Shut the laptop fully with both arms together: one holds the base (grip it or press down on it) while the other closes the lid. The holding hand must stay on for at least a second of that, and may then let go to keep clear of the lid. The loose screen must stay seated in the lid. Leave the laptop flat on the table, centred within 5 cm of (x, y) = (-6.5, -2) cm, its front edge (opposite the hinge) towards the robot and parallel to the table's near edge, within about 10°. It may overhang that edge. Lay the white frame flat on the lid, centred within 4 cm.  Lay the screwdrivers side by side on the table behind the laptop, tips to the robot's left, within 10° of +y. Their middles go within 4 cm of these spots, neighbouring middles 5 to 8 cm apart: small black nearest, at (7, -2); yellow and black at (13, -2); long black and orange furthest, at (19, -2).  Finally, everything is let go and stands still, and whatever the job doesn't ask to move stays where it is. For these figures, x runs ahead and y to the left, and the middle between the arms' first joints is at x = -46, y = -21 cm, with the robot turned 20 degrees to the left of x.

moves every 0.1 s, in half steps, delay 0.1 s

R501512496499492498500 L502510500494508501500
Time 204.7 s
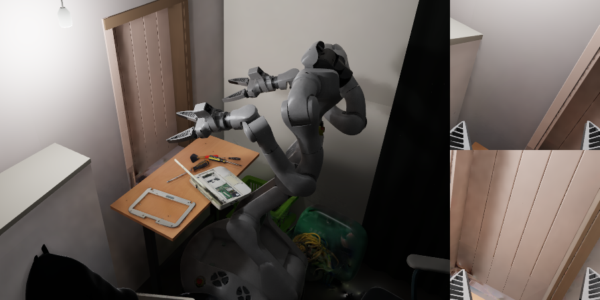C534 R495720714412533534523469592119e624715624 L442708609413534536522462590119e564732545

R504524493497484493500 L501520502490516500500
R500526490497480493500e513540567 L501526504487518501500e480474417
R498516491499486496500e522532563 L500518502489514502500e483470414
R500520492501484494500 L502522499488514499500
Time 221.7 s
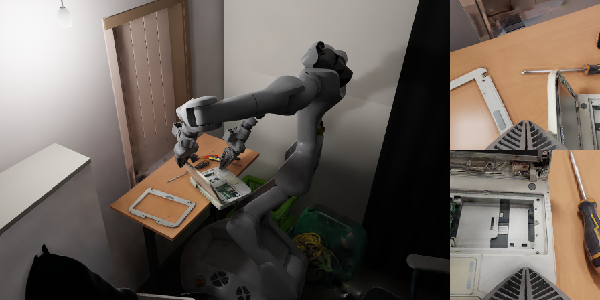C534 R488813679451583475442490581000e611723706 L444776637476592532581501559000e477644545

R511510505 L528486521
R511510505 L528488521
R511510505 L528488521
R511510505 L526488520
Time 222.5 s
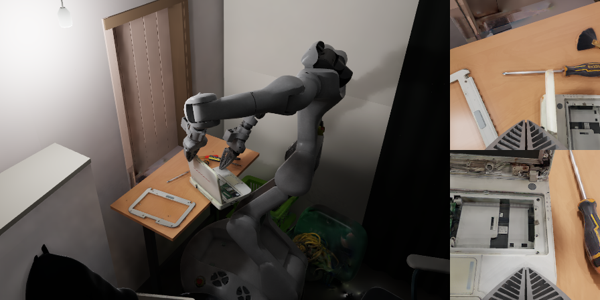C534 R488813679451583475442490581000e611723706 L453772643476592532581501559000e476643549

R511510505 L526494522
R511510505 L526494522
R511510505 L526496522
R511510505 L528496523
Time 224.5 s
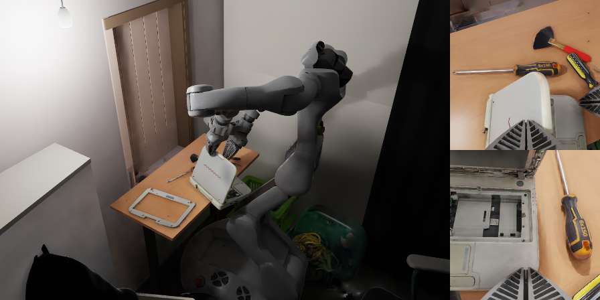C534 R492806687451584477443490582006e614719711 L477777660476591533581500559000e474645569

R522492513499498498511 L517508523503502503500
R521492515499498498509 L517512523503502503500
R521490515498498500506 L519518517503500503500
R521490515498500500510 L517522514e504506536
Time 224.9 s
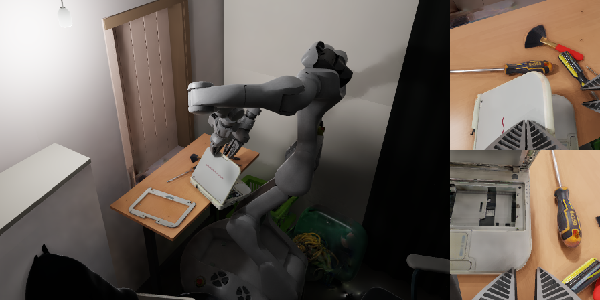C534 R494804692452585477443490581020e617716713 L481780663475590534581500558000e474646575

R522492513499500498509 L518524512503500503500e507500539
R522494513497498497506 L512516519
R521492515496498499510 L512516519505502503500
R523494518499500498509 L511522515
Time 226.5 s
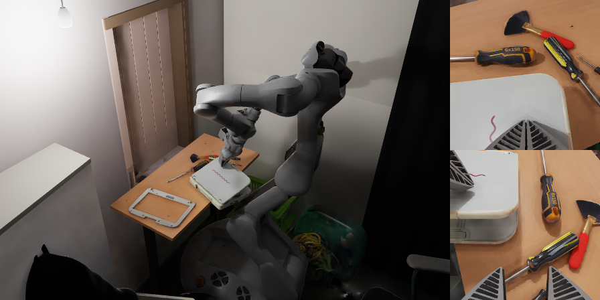C534 R502799703452584476442490581045e624708718 L490800669471587540581500559000e479659594

L499518506e513502526
L496514509
L496512509
L499514504
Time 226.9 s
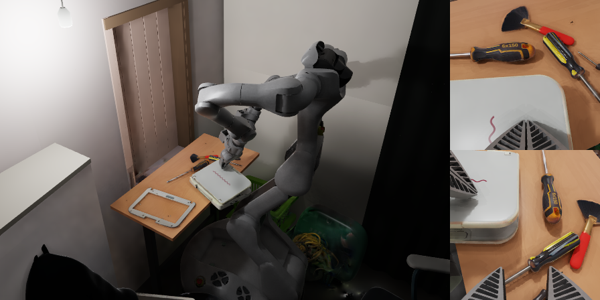C534 R502799702452584476442490581045e624708718 L490803670471587540581500558000e481660598

L499514504
L499512506e510504519
L499512506e511500521
L496506509
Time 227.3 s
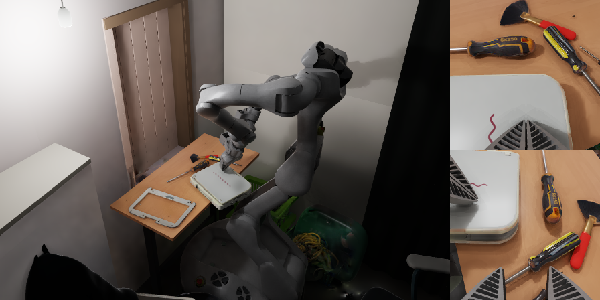C534 R502799702452584476442490581045e624708718 L490806670471587540581500558000e482662599

L494506509
L497508505
L499508504
L499506504
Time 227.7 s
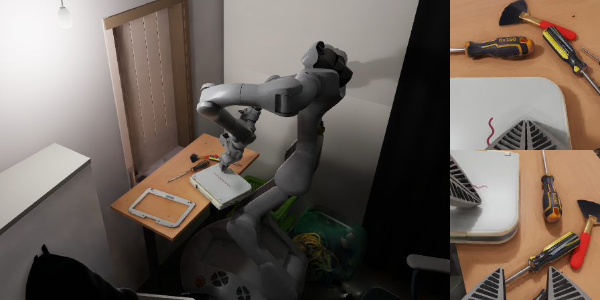C534 R502799702452584476442490581045e624708718 L490808671471587540581500558000e483663601

L497504503e509498514
L498504500e509496516
L497498503
L500498502
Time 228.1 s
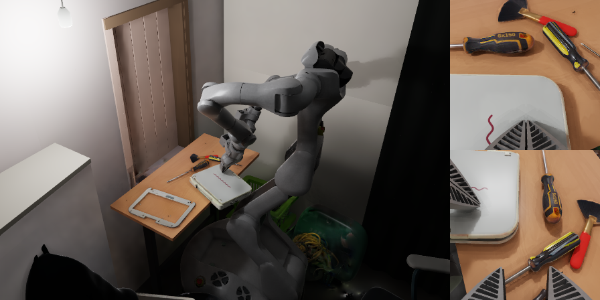C534 R502799702452584476442490581045e624708718 L490809670471587540581500558000e484663603

L500500500
L503502497
L503502497
L505504497
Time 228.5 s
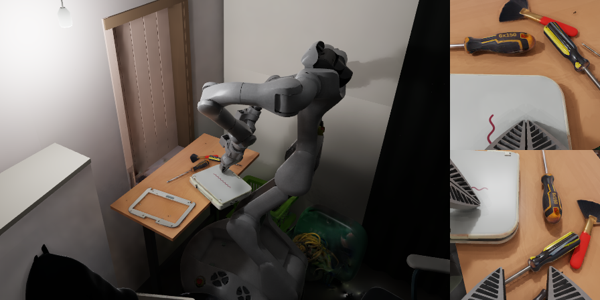C534 R502799702452584476442490581045e624708718 L490809670471587540581500559000e484663603

L505504495e507500512
L505504495e507498514
L505504495
L505504495
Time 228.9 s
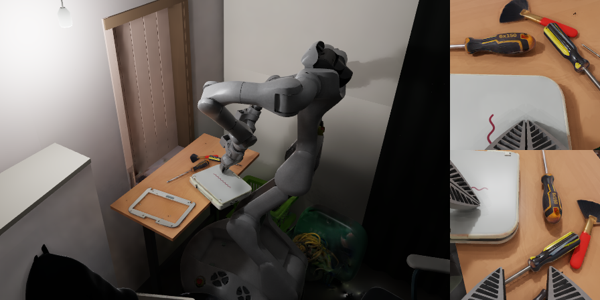C534 R502799702452584476442490581045e624708718 L490809670470586541581500559000e485663604

L505504495
L505504495
L505504495
L505504495
L505504495
L505504495
L505504495
L505504495
L505504495
L505504495
L505504495
L502494499
L500482500
L499472504500502500514
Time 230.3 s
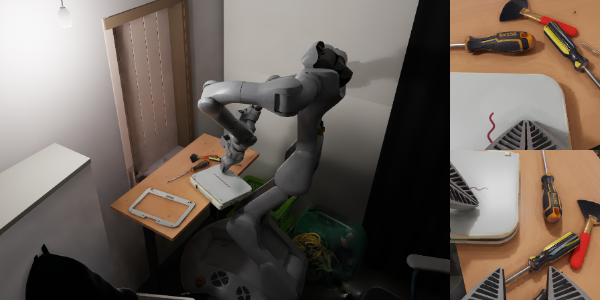C534 R502799702452584476442490581045e624708718 L491809669470587540581500559000e485662604

L496468509502500500509
L497468503502500500527
L498468500500500500520
L499466498500500500535e501466504
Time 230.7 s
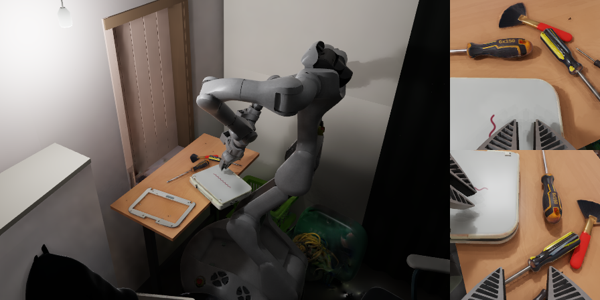C534 R502799702452584476442490581045e624708718 L491804669471587541581500558021e484657604

L499466498501500502525e504466507
L500478502501500502514
L499490504
L497496503
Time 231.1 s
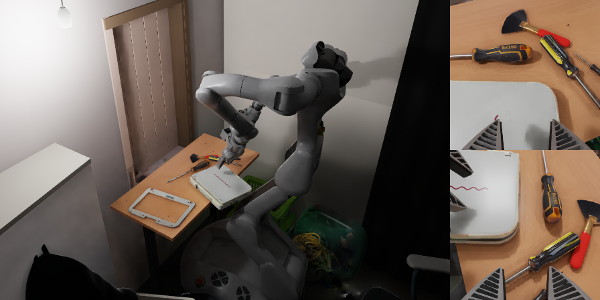C534 R502799702452584476442490581045e624708718 L492799668470586541581500559051e484653604

L497496503
L499496504
L499496504
hold
hold
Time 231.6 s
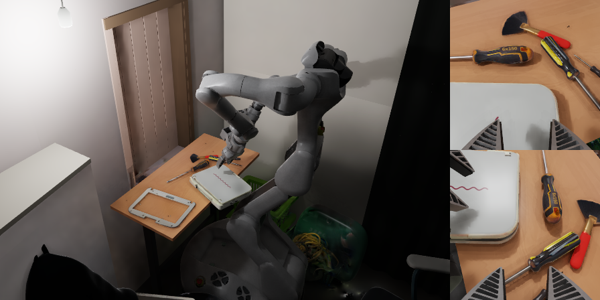C534 R502799702452584476442490581045e624708718 L491799669470586541581500559051e484652604

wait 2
L497500503e497502495
L489502514500498498500e491508486
L471502528503494495500e484516472
L451504534503488495500e477524458
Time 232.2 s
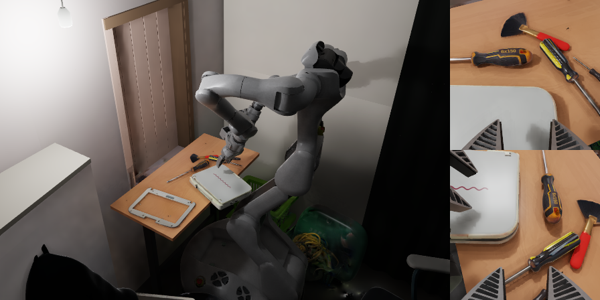C534 R502799702452584476442490581045e624708718 L490798671471587541581499559051e483653602

L426506528501484494500e472532444
L400514507499480494500e471538432
L374520479496476493500e471540421
L359526445492472490500e475542412
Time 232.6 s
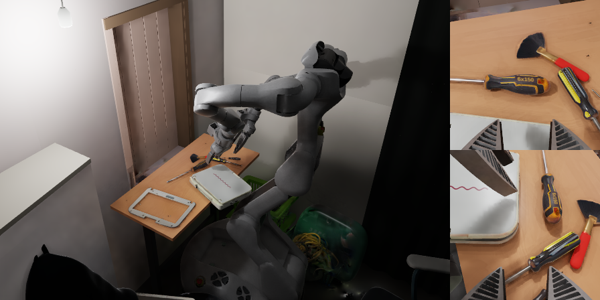C534 R502799702452584476442490581045e624708718 L475798677470587539574495568051e478659592

L349532409490470491500e481542407
L349540372486468491500e486540409
L363544349484468490500e494536412
L382542337484470490500e498530419
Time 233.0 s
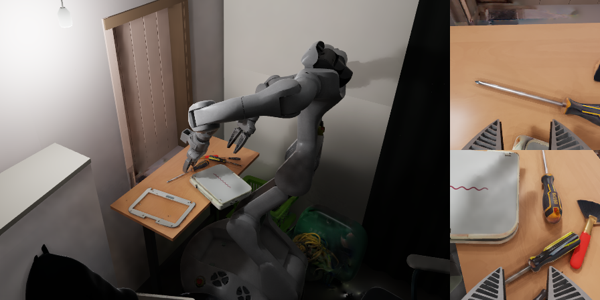C534 R502799702452584476442490581045e624708718 L446802661469591527558496581051e475665575

L411538344486474491500e502522431
L438530371488480491500e504516448
L464520416493488494500e503510468
L487514458496496499500e502506484
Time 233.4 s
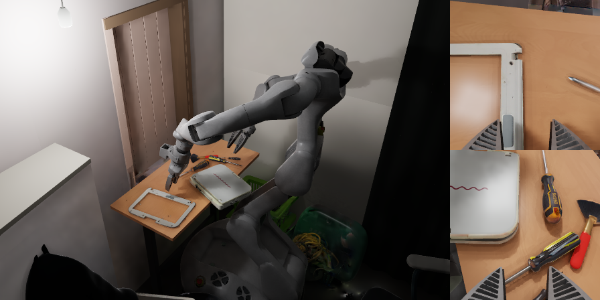C534 R502799702452584476442490581045e624708718 L430807636471595515545499589051e475669563

L495506485
L499504496
L499504496
L499504496
L499502498
hold
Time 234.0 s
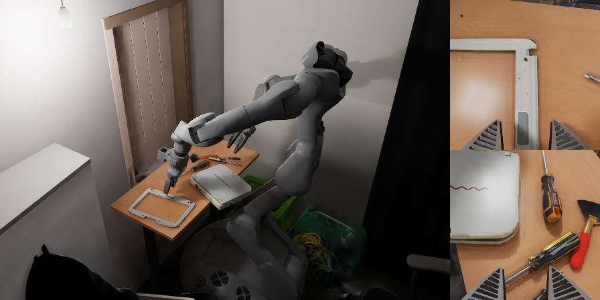C534 R502799702452584476442490581045e624708718 L429808633471595514544500590051e475670562

hold
L500510498
L500516498
L502518500
L501516502
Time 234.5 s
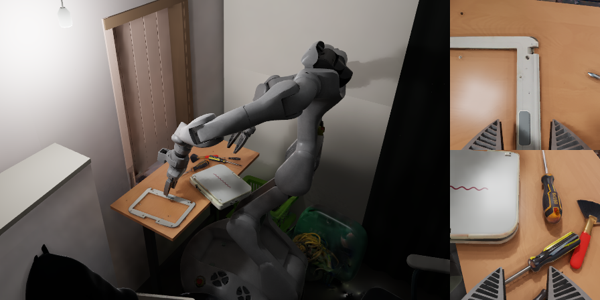C534 R502799702452584476442490581045e624708718 L429810632471595513544501590051e475671562

L502516500
L502514500
L502512500
L501512502500502500500
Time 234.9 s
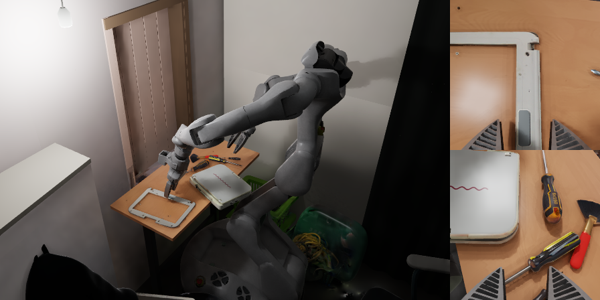C534 R502799702452584476442490581045e624708718 L429812632471595513544501590051e476672563

L501512502
L501510502
L502510500
L502508500
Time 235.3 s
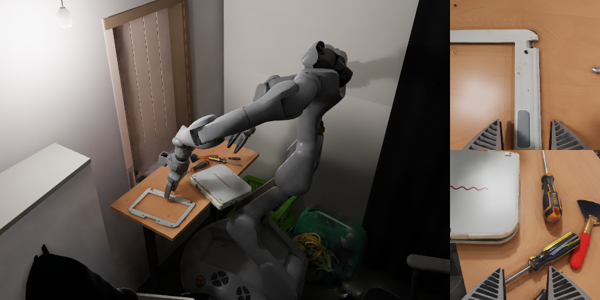C534 R502799702452584476442490581045e624708718 L429814632471595513545501590051e476673564

L500508502
L500506502
L500506502
L500508502
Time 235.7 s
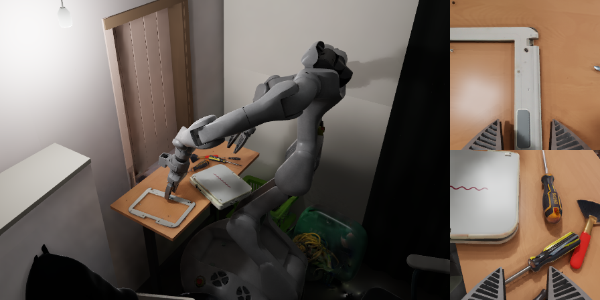C534 R502799702452584476442490581045e624708718 L429815632471595513545501589051e476674565

L500508502
L500508500
L500508500
L500508502
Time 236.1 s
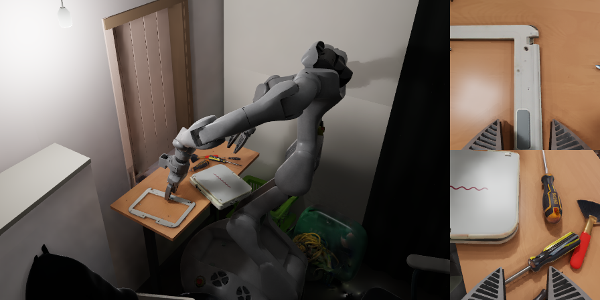C534 R502799702452584476442490581045e624708718 L429817632471595513545501589051e476675565

L501508502
L501506502
hold
hold
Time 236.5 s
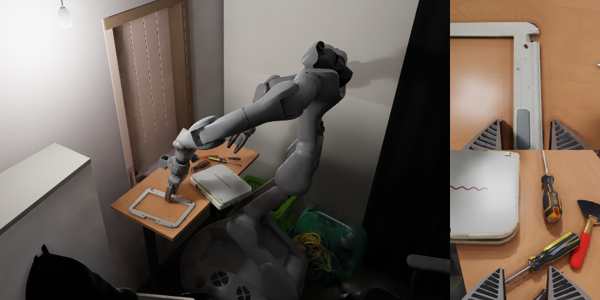C534 R502799702452584476442490581045e624708718 L429818632471595513545501589051e476675566

hold
hold
L498500500500500500460
L498500500500500500460
L500500500500500500467
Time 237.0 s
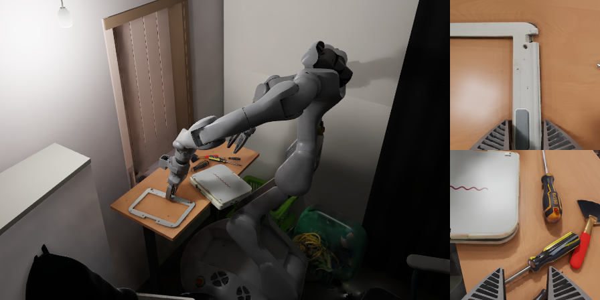C534 R502799702452584476442490581045e624708718 L429818632471595513545501590032e476675566

L500500500500500500469
L500500500500500500469
L500500500500500500469
L500488500
L500478500
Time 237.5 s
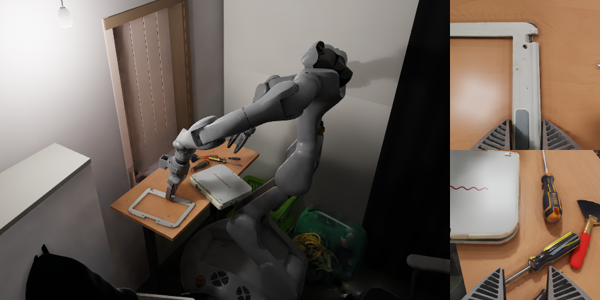C534 R502799702452584476442490581045e624708718 L429818632471595513545501589031e476675566

L500470500
L500470502
L500468502
L500468502
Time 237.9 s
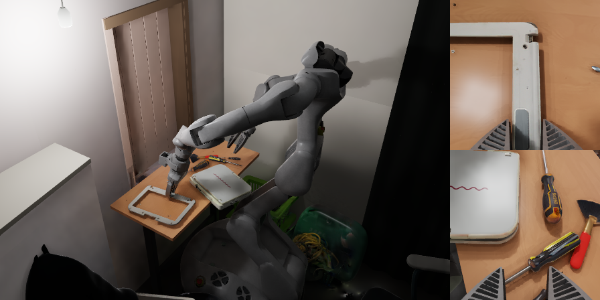C534 R502799702452584476442490581045e624708718 L429813632471595513545501589031e476673564

L498468501
L498468501
L500468500
L500468500
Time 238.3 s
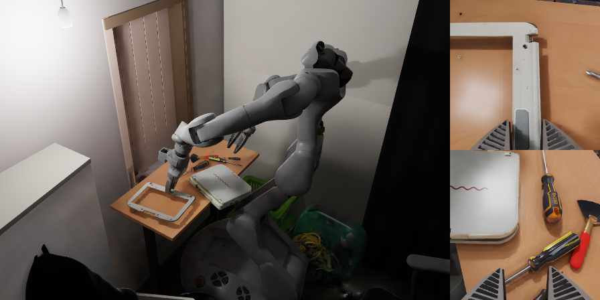C534 R502799702452584476442490581045e624708718 L429808632471595513545501589031e475669561

L500468502
L498468501
L500478502
L500490502
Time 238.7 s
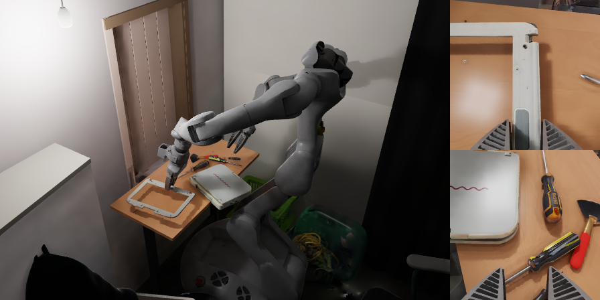C534 R502799702452584476442490581045e624708718 L429803632471595513545501589031e475667559

L500496500
hold
hold
L501496502
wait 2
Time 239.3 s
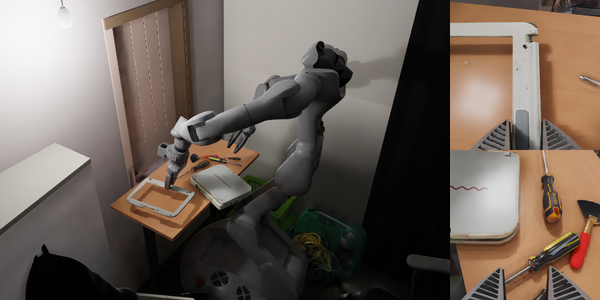C534 R502799702452584476442490581045e624708718 L429802632471595513545501589031e475666559

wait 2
L519500525502504500490e500498510
L572498589504516501490e496496542
L647494655508532502490e497492583
L718488684508544502490e502486615
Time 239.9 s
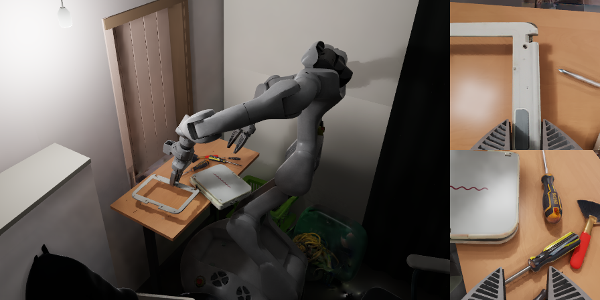C534 R502799702452584476442490581045e624708718 L439802642472595517551500586031e475666565

L760488655506548501490e514478633
L767492597500546502490e526472635
L736496535495540503490e535472623
L680498495495532503490e535474596
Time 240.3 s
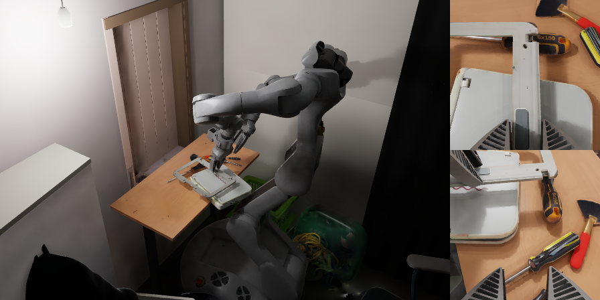C534 R502799702452584476442490581045e624708718 L487802665478595524574500568031e477662587

L605498481495520503490e525482559
L541496493498508501490e512490527
L508500500
hold
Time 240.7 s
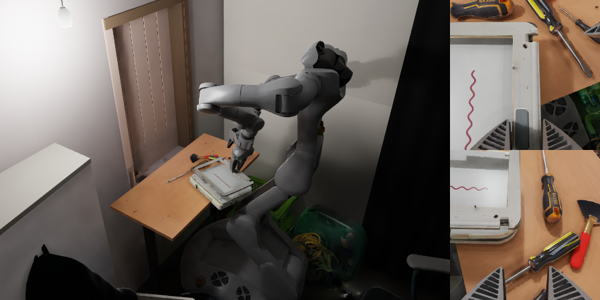C534 R502799702452584476442490581045e624708718 L506802663480595524581502558031e481659599

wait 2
L500506500
L500510500
L500512502e513488526
L501512502e517480533
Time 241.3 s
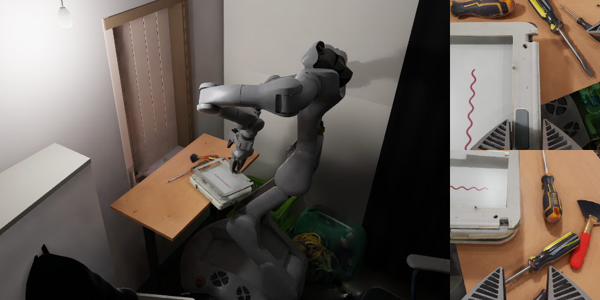C534 R502799702452584476442490581045e624708718 L507803662480595524581502559031e482659600

L496504509
L497504505
L498508501
L498508501e514486526
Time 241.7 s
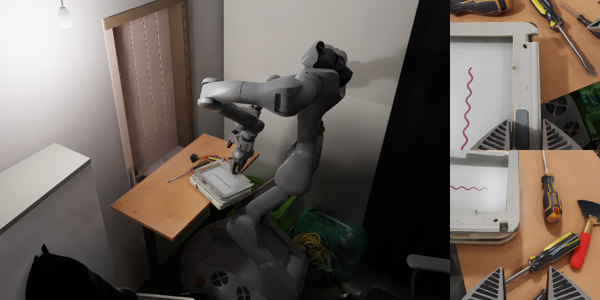C534 R502799702452584476442490581045e624708718 L506805663480595524581503558031e484657604

L500508502e519482531
L494502509
L497504505
L498506501
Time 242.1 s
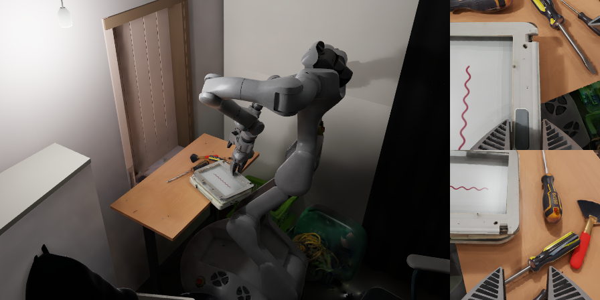C534 R502799702452584476442490581045e624708718 L507806663480595524581502558031e486656608

L500508502e512492517
L500508500e515490522
L497504505
L497504505
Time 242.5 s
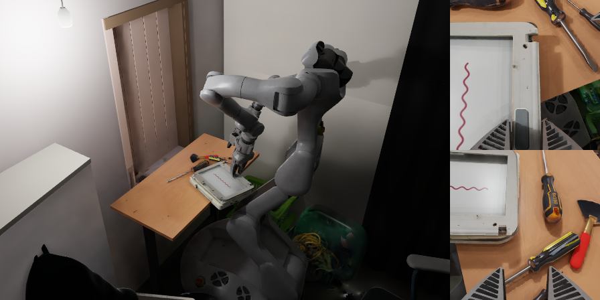C534 R502799702452584476442490581045e624708718 L507808662480595524581502558031e488655610

L498504501
hold
Le506496508
Le506496508
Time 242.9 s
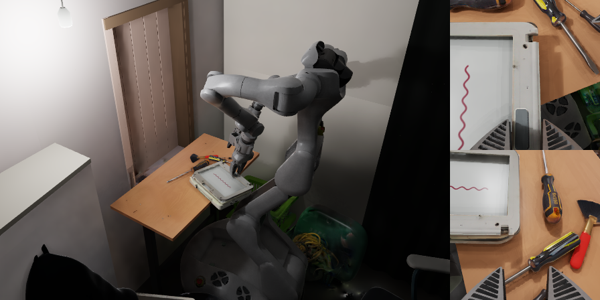C534 R502799702452584476442490581045e624708718 L506808663480595524581502558031e489655611

hold
hold
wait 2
L498500500500500500520
L500502500500500500520
